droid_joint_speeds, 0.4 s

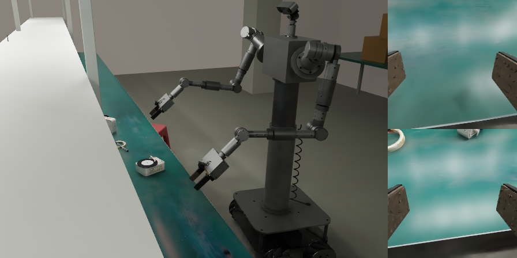R joints 114 -100 -66 -77 10 51 -5, 739 -414 118, 74 -1 -67, -2 -100 0, 78. L joints 76 110 -96 -83 9 45 -15, 665 444 69, 73 1 -68, -1 -100 -2, 78. Torso joints 255. Base. Camera 1003 1816 835, -22 -91 -34, -97 24 0

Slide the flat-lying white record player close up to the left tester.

[0.00, 0.00, 0.00, 0.00, 0.00, 0.00, 0.00, 0.00, 0.00, 0.00, 0.00, 0.00, 0.00, 0.00, 0.00, 0.00, 0.000, 0.047, 0.011, -0.069]
